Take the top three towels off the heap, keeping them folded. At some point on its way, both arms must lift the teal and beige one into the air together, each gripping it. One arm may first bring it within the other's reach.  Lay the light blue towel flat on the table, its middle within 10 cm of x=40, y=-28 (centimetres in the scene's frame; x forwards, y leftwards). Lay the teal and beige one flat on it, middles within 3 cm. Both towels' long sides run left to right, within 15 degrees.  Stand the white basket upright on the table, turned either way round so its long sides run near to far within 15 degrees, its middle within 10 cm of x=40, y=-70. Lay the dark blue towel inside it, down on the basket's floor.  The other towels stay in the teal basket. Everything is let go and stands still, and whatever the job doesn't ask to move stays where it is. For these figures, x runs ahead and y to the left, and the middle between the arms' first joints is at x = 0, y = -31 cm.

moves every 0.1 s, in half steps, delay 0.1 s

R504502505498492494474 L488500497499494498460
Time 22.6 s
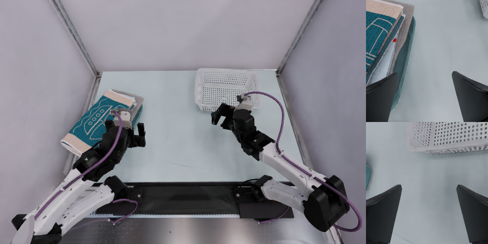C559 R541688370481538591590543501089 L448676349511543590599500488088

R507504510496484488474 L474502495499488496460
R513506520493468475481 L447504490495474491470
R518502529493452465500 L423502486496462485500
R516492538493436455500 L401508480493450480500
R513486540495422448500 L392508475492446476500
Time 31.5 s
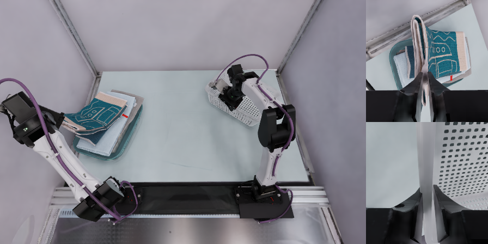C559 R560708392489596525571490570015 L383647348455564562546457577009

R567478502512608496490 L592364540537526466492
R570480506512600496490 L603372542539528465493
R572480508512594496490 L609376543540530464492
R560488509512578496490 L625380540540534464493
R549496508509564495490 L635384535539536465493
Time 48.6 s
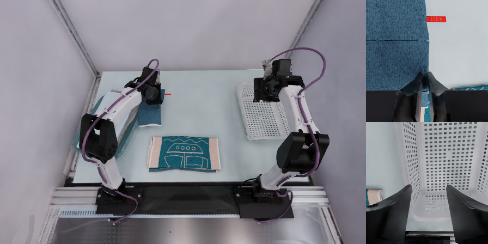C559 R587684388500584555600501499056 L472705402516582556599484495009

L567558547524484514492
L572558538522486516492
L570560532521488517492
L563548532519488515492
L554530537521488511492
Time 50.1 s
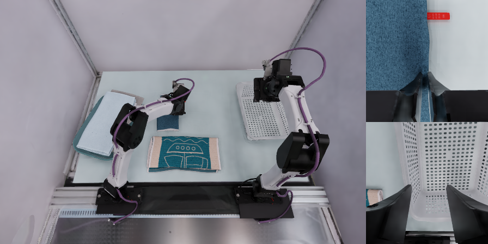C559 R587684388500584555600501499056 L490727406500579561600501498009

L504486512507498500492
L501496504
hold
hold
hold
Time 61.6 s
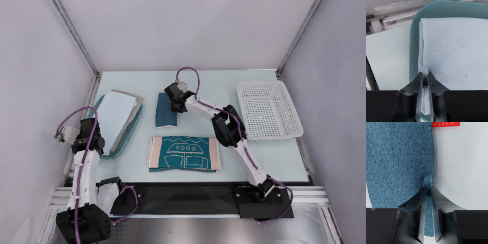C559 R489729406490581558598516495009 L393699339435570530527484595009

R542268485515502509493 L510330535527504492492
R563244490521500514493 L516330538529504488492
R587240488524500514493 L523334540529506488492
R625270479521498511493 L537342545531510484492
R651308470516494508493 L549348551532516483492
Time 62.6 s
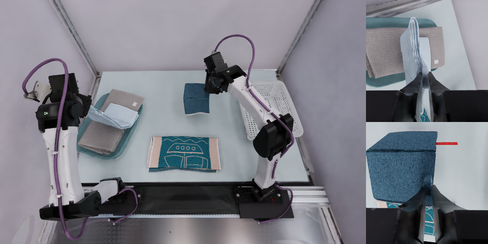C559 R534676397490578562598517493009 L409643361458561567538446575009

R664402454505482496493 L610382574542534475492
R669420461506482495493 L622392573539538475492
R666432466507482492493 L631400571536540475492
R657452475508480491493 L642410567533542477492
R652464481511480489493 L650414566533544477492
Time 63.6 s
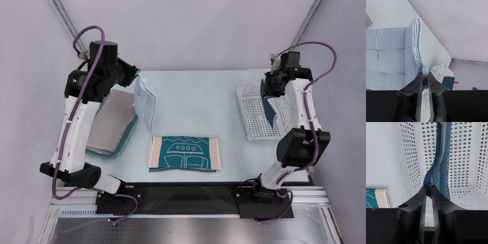C559 R591684388498585552600506495009 L461629384511553584558428538009

R519556531533486487493 L665442544523542477492
R542536535535490483493 L669440542525540470492
R564524534533492480493 L671434542529538465492
R586504537532494476493 L675432540528534458492
R596500532526494472493 L675430540529530452492
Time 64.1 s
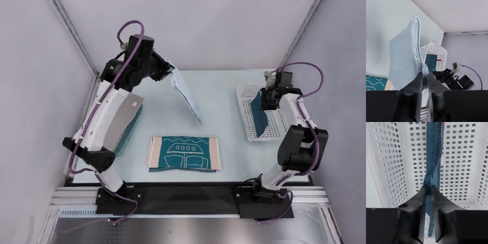C559 R598702388501583556600499499009 L493633392536552577560424523009

R590510529522492470493 L675428537528524445492
R585526528518492468493 L674424535529522440492
R570550525516492468493 L672422534528518435492
R557560524516492468493 L672424534527516434492
R542556525515492471493 L660436531524516439492
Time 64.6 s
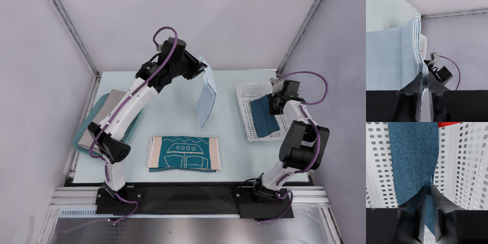C559 R611715388512581558599484501009 L524638399555540573545412514009

R538544529518494471493 L649440526523514444492
R533518533520496477493 L612440517524512459492
R526500533520496480493 L580434509525508473492
R521478534519496485493 L536444500524506492492
R514470532519496488493 L507456500525504506492
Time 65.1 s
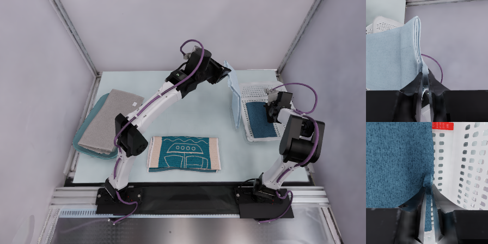C559 R615726389519579559597475503009 L545648403564534569538408511009

R512470526517498492521 L469484496521504524492
R509472521515498493521 L445510497518504539492
R509474518512498493518 L422530497515502552492
R506474518511498494500 L401538496514502560492
R503460513510498500500 L382530500515500562492
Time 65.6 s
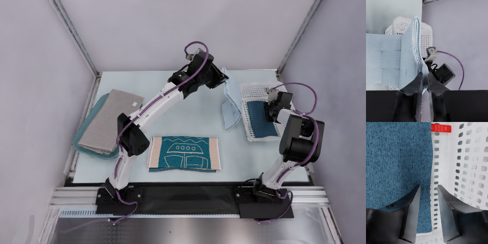C559 R616725391520576562596472503029 L540662401556550566562421507009

R499446506508498504500 L374524501518500562492
R492414499505498514500 L374526501518502562492
R488382494506500521500 L376534502518502562492
R476348488506500528500 L375540505517502558492
R464338472504500535500 L375542505517502555492
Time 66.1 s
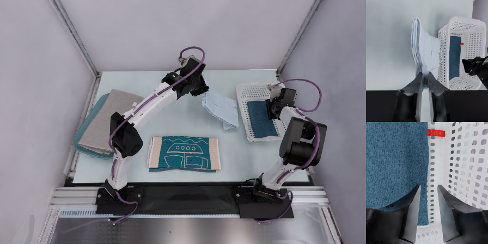C559 R616713391518575564597475502029 L519679400534569565588453504009

R428364439499500538518 L379536507517502548492
R402392412495502539518 L387526514521502540492
R379428389491502535513 L393524522523502533492
R367446383493504530500 L394526526525502529492
R370466391492502526500 L398528531526502523492
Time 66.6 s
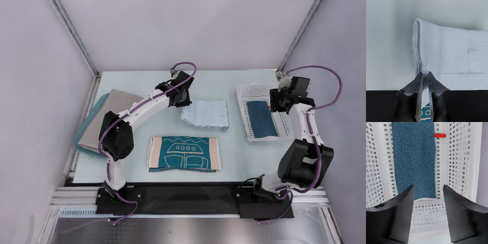C559 R602689381507573568599489501046 L496700396511578561599483503009

R389482396488506524500 L402530533526502520492
R420490415489508519500 L404530536526502520492
R438496426488510517500 L407530539527502519492
R458504442489510511500 L410526544529502518492
R470502455490510510500 L411522546529502518492
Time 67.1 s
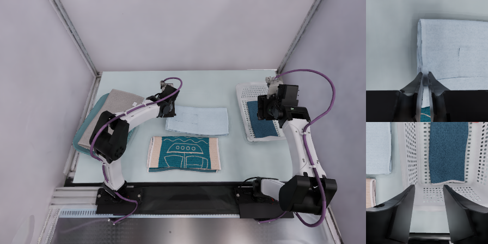C559 R586684369500573568600498503046 L477718394501580559600499500009

R484506467490508507500 L427506549529500515492
R490508475492508506500 L439494549531500514492
R494508479494506505500 L459480549529500511492
R495506481495504504500 L470476543526498508492
R494502482495502504500 L477470538522496506492
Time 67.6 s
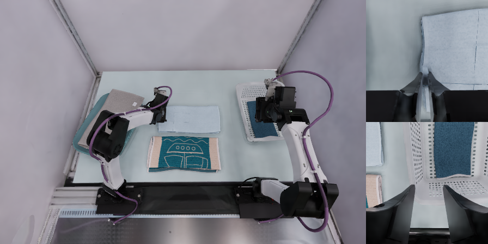C559 R584685366500575567600500500046 L466728395495577563600508497009

R495500484495502504500 L480470533518494504492
R495500486 L482468529515494503492
R495500491 L484470528514494502492
R498500497 L485470527514494502492
L487470525514494502492
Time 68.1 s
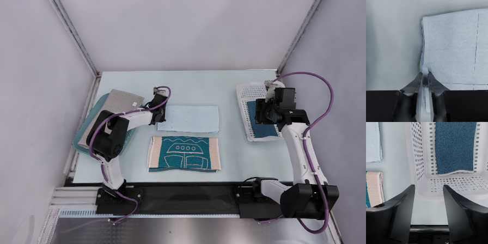C559 R583685364500576565600501498046 L464728397495576565599510496009

L490472523514494502492
R500496503 L495474519512496499492
R500496503 L501476514509498498492
R500496503 L503480510506498498492
R500496503 L505486506
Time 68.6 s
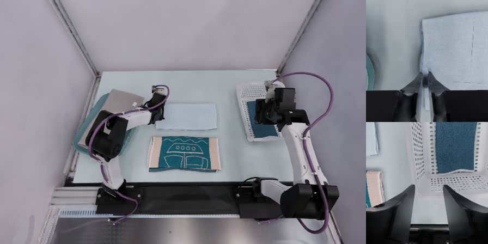C559 R583685363500576565600501498046 L462725399492573568599512499009

R500496503 L505492504
R500496503 L505496504
R500496503 L505496504
R500496503 L505496504
R500496503 L505496504
R500496503 L505496504
R500496503 L505496504
R500496503 L504498502
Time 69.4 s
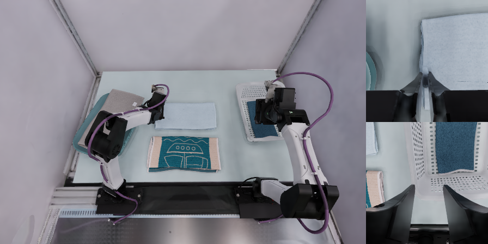C559 R583685363500576565600502498046 L462724400492572569599511500009

R500496503
L503502498
L503502498
L503502498
L503502498
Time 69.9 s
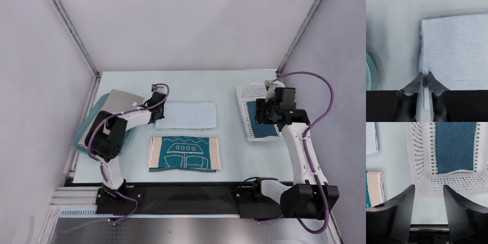C559 R583685364500576565600501498046 L462723400492571570599511500009

L502504496
L500502497
hold
L500502497500502500520
L500504497500502500520
L500502497500502500518
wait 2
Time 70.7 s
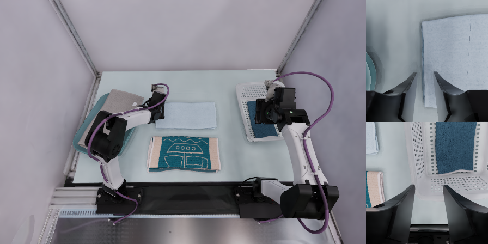C559 R583685364500576565600501498046 L462723400492571570599511500028

hold
L500504497
L500482497
L500464497
R484504489 L498434484497500500519
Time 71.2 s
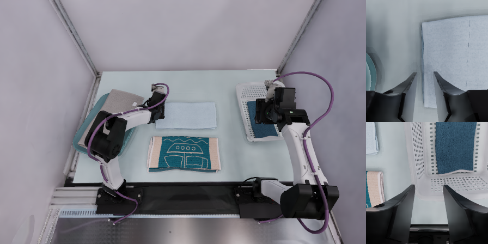C559 R583685364500576565600501498046 L462722400492571570599510500028

R467506480 L496410472496500498519
R434510460500500503500 L492420433495500494513
R414518438500504503500 L488444396493500490500
R394534415496508505500 L485484350486502488500
R387546403492514506500 L482520319480502487500
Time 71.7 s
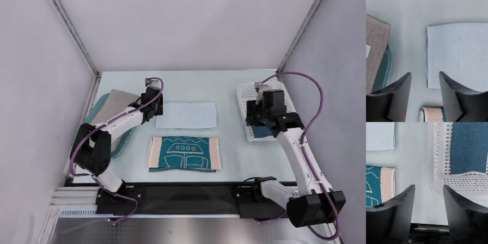C559 R569683360494573568600503506046 L461704393495567574600505501046

R394564405491520505500 L482536312477502487500
R406576411491526505500 L481534315479500486500
R443600433491530502500 L483530334481498485500
R473612455494532502500 L481530348480498487500
R501610482498532501500 L480536372480496493500
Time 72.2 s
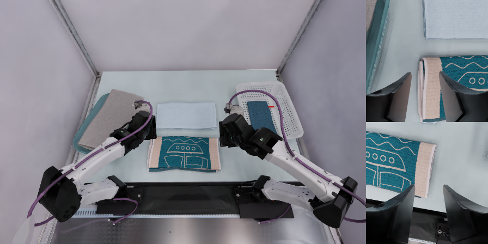C559 R543695340486576564599509510046 L458702358508568573600491497046

R505596496502526503500 L477540389478496497500
R502566506505518504500 L477542417478494504500
R503546510507514502500 L474540440480492507500
R507530510507510500500 L476538463483492511500
R510524507505508496500 L478538474485492514500
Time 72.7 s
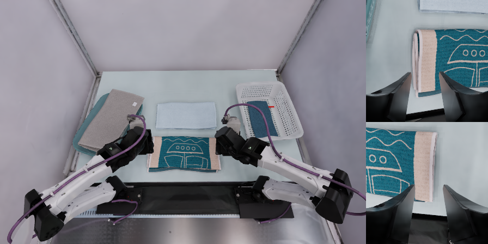C559 R541706339489576565599513502046 L458703344513570570599484497046

R515522503504508495500 L479534483487494513500
R520520503502508493500 L482532486490496513500
R521522501501508492500 L483530488490496513500
R522522499500506490500 L483530488490496513500
R519520498501506492500 L485524491491496512500
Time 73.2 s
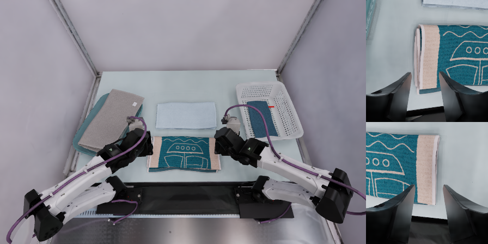C559 R541707340490575566599513500046 L457705343511572569599486499046

R514512499501504494500 L490516493493498508500
R507506500 L494510495496500505500
L498504497
hold
L501496502
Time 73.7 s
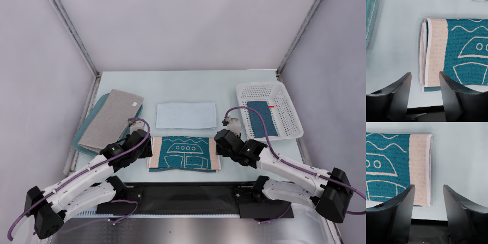C559 R543709340493575566599511498046 L455708342507575566600490501046

L502496503
L502496503
L501496502
L501496502
L501496502
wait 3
R498516504 L503518510
R497538510 L503540518
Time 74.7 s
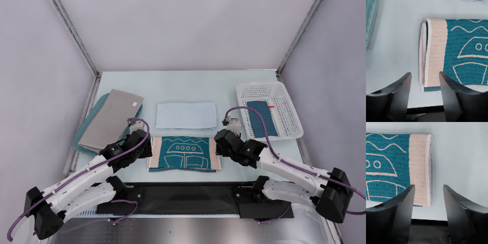C559 R543709340493575566599511498046 L455708342507575566599490500046

R497562512 L504562522
R496572511 L506566524
R493560513 L511556524501504494500
R488544514502500506500 L517542522504504492500
R487532515503500508500 L520532520507504490500
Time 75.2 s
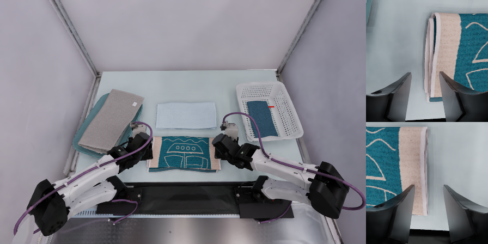C559 R543721340495576565600508497046 L453721344504577564600494501046

R489532511502500506500 L519530515505504491500
R492532509 L517528512504504492500
R492532506 L516526511504504492500
R492526506 L515520509504504492500
R492524506 L513520507502504493500
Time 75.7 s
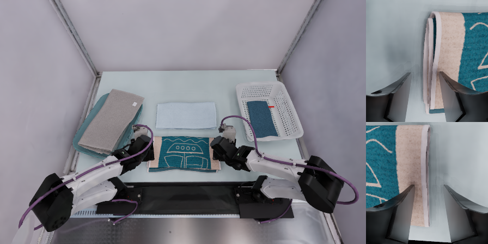C559 R542727341495576565600509497046 L454727345506575566600492500046

R494524505 L513522507502504493500
R496530501 L512524506501502494500
R497528500 L510526503
R498522497 L508522501498502494500
R498520494497498502460 L509520498498502494460
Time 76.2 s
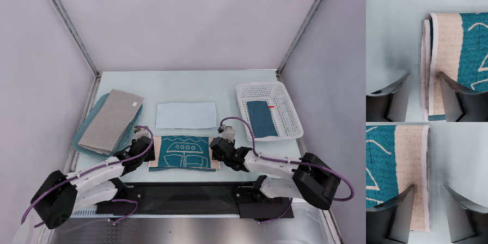C559 R541729343495574567599510497046 L455728347506573568600492500046

R500520493497498502460 L506520495495502494460
R507522490496498498468 L498522491494502499467
R509528483489496496492 L499526483489504499492
R508526481489496496493 L499524483489504499492
R509524483489496496493 L499524483489504499492
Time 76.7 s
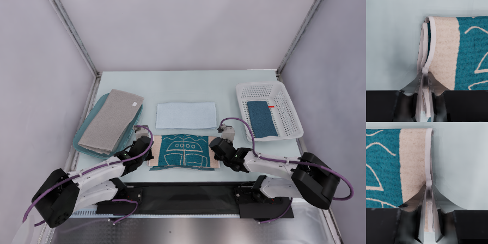C559 R540728344493571570599512497009 L456728348507571570599490500009

R508524481489496496493 L499524483487502500492
R508526481489496496493 L498526481487502500492
R507528482490496497493 L499528483487502500492
R507530482489498496493 L499528483489502499492
R500500500500500500493 L500500500500500500492
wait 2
L499504496
L499504496
L499504496
L499506496
L499506496
L499506496
L499506496
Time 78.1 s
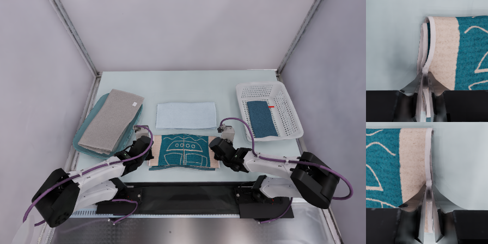C559 R540729344494571570599512497009 L456728348508571570600490499009

L499506496
L499506496
R502480499499500496493 L499486496496500505492
R499460498498500491493 L502466496497500510492
R489418499500500480493 L513424497497500520492
R476382501499500473493 L526386500498500527492
R474344502502502466493 L528346504500498533492
R486332498499504460493 L520334500498494540492
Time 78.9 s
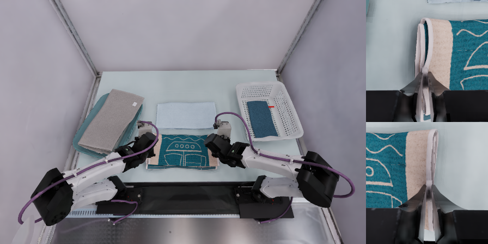C559 R533713345497571571600505499009 L461712350503570571600500496009

R518342504496506452493 L492344503495492542492
R545352513494506449493 L471354512494490545492
R560382552494506456493 L461384548492488536492
R563406585496504465493 L462408582494490528492
R565448627496502472493 L468448623494492522492
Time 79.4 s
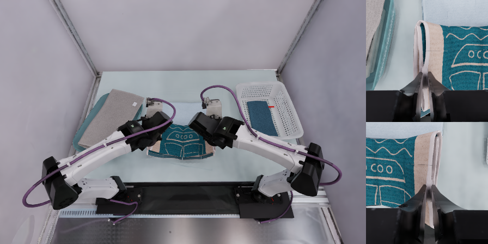C559 R531684354509570571599490496009 L465684358490569571599515499009

R549472649496496478493 L483476645494498515492
R527490663495490486493 L505492658496504508492
R509492675498486494493 L519496669498508501492
R500504667503484500493 L525508663503508498492
R500516657504486502493 L522520653505508496492
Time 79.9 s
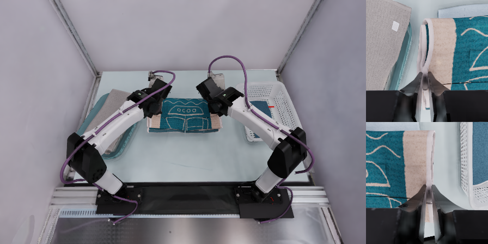C559 R538685384519572567598480494009 L463685387481572567597524503009

R500548614505486504493 L515554612505508496492
R495572585505488504493 L514578580506506495492
R494588548508490504493 L511592547508506494492
R495600529508492504493 L508604527506504495492
R507600522508496504493 L497602522505502494492
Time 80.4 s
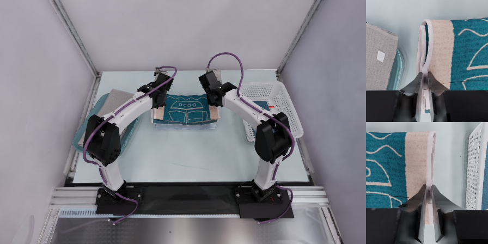C559 R539702396516573566598479499009 L464702399482572567597525500009

R517588525509496505493 L488592524508500494492
R519572528510498507493 L482578526510500493492
R520562530510498507493 L482568526511500491492
R511542527510498507493 L491548525511500491492
R507528525509498505493 L496534524510500493492
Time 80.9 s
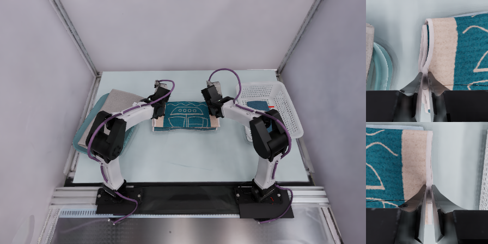C559 R542719396516573567598479500009 L461719399482573567597525499009

R504510522508500507493 L501516522508500494492
R503502520508500507493 L503506520507498492492
R502500516505500506493 L502504516505498494492
R501502512504500505493 L501504512504498495492
R502502509 L501506512504498495492
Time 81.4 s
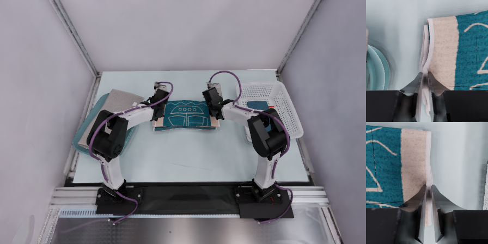C559 R543720398515571569598479500009 L461720401483571568597524499009

R502502509 L502506509502498493492
R502502509 L502506509
R501502504 L501504504
hold
hold
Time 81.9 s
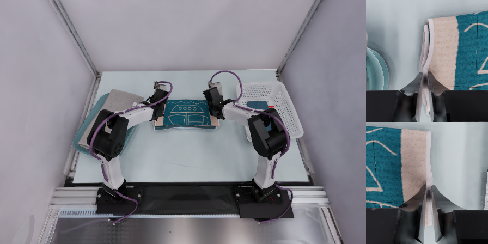C559 R543720399514571570598481499009 L460721402484570569597522500009

hold
hold
R500500497500500500521 L502500499500500500520
R500500497500500500521 L502500499500500500520
R500500497500500500518 L502500499500500500518
hold
